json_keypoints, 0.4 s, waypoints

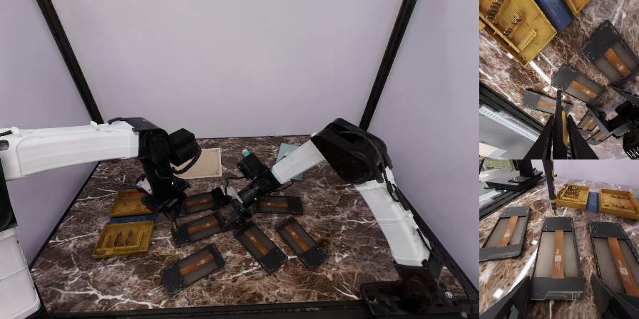R 282 24 14, -27 83 -50, 95 31 1, 84. L 225 139 120, -3 -3 -100, 77 -64 0, 15. Camera -183 1 622, 77 -7 -63, -10 -99 -1
{"right": {"points": [313.8, -74.7, 74.3, 232.6, 8.1, 14.1, 331.2, 40.4, 14.8]}, "left": {"points": [228.3, 142.8, 239.7, 238.2, 128.1, 119.8, 211.3, 150.5, 119.9]}}

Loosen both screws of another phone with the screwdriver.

{"right": {"points": [310.7, -72.2, 96.8, 229.7, 13.3, 41.4, 325.1, 46.0, 44.2]}, "left": {"points": [232.6, 148.4, 252.5, 232.5, 134.7, 132.8, 229.0, 154.4, 132.3]}}
